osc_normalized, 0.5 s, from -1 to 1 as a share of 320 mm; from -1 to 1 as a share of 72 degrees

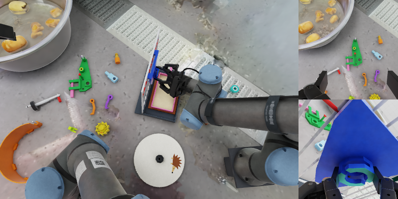R 443 -11 223, 61 72 -35, 67 -23 70, 51. L 376 436 588, 51 0 -86, -2 -100 -1, 88. Camera 43 84 973, 34 -6 -94, -8 -100 3

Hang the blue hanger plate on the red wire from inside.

[0.004, 0.013, 0.000, 0.000, 0.000, 0.000, 0.75, 0.000, 0.000, 0.000, 0.000, 0.000, 0.000, -1.00]
